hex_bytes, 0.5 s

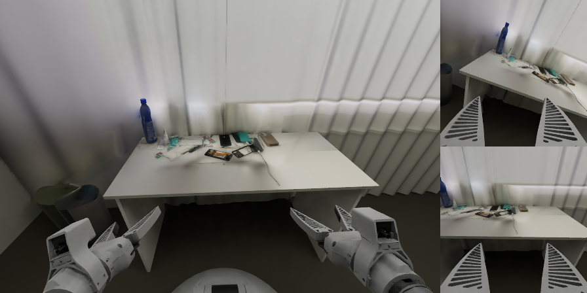R 269 419 334, -5 38 93, 100 -2 5, 119. L -233 430 317, 0 39 92, 93 -34 14, 119. Base. Camera 588, 0 52 85, 100 0 0

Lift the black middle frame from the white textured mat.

8028007FB8008008000318017FC7FC80080080002592A7D97FF
